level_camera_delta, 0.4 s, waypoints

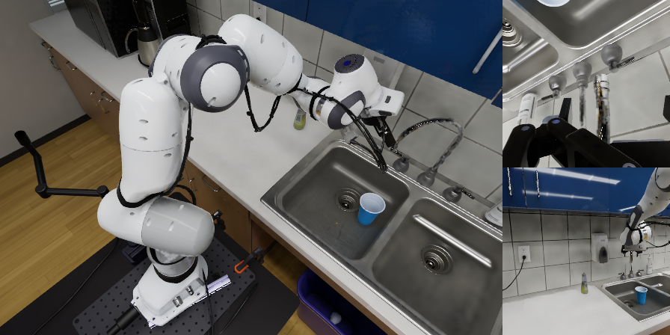R 426 684 665, 56 82 10, -17 0 98, 87. Camera 1137, 0 79 62, 100 0 0

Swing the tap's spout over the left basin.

R502499501500500500500
